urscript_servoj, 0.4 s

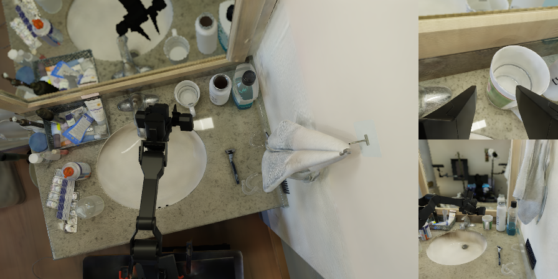R joints -16 126 103 -16 7 -5, 579 -190 164, 70 -32 -64, -31 -94 14, 35. Camera 358 -273 1400, 7 -2 -100, -24 -97 0
servoj([-0.2835, 2.2060, 1.7932, -0.2818, 0.1153, -0.0876])
rq_move(153)

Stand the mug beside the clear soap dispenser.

servoj([-0.2954, 2.3613, 1.9690, -0.2913, 0.1114, -0.0859])
rq_move(146)
